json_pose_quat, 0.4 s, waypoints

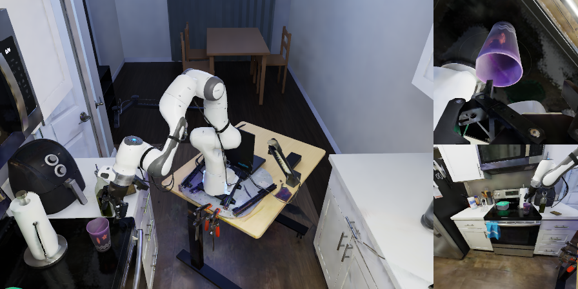R 612 -86 191, 41 -15 -90, 17 98 -8, 88. Camera 1107 802 1160, -67 -48 -56, -58 81 0
{"arm": {"position": [0.612, -0.086, 0.191], "rotation": [0.213, 0.072, 0.973, -0.059], "gripper": 0.088}}

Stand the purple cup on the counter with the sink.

{"arm": {"position": [0.649, -0.097, 0.119], "rotation": [0.212, 0.072, 0.973, -0.060], "gripper": 0.053}}
